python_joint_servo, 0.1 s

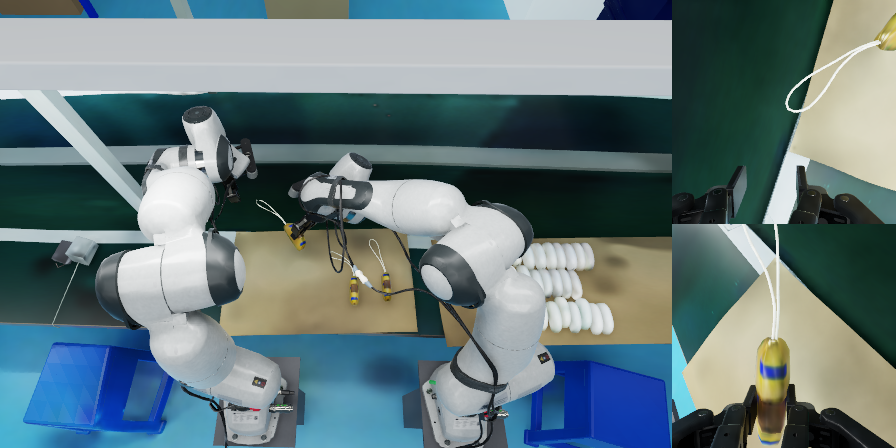R joints 20 23 20 -117 43 140 -43, 429 182 141, -21 54 -81, 66 -53 -53, 27. L joints -17 4 26 -125 -2 128 83, 533 375 210, 0 -1 -100, -95 -30 1, 46. Camera -98 28 1248, 45 3 -89, 2 -100 -2
right.servo_j([0.345, 0.398, 0.347, -2.039, 0.759, 2.441, -0.746])
right.gripper.move(0.027)
left.servo_j([-0.294, 0.064, 0.456, -2.184, -0.033, 2.240, 1.441])
left.gripper.move(0.046)

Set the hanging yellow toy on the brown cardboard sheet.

right.servo_j([0.499, 0.270, 0.257, -2.176, 0.524, 2.463, -0.273])
right.gripper.move(0.000)
left.servo_j([-0.296, 0.054, 0.457, -2.193, -0.022, 2.244, 1.427])
left.gripper.move(0.045)
